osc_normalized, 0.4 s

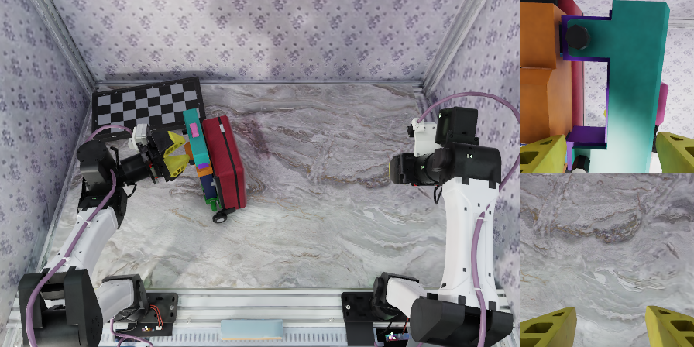R 242 -334 257, 47 1 -88, 2 -100 0, 45. L 294 174 266, 47 -88 -3, 7 0 100, 57. Camera -170 -2 953, 50 0 -86, 0 -100 0

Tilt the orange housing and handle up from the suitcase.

[0.000, 0.000, 0.000, 0.000, 0.000, 0.000, 0.03, 0.004, 0.001, -0.001, 0.001, 0.000, -0.006, -0.25]
